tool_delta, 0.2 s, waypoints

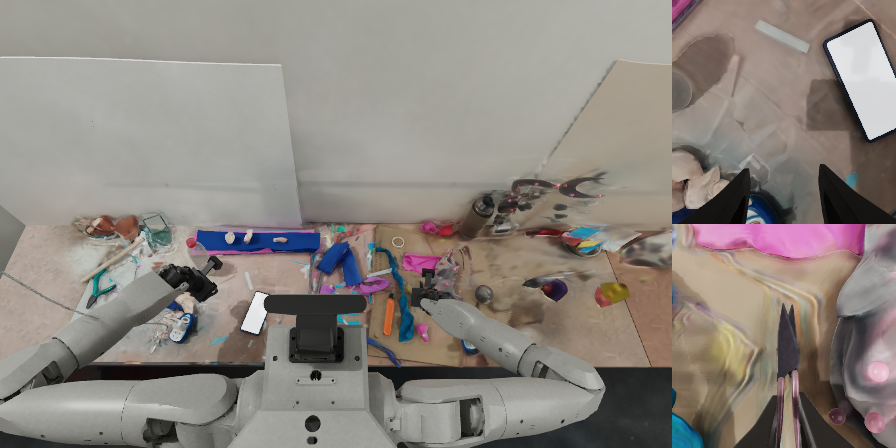R 327 1401 548, 6 88 46, 99 0 -12, 13. L -417 1267 522, 22 94 25, 74 0 -67, 42. Camera 1436, 0 85 52, 100 -1 0

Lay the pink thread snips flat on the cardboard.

R498498508500500500494 L500500500500500500501
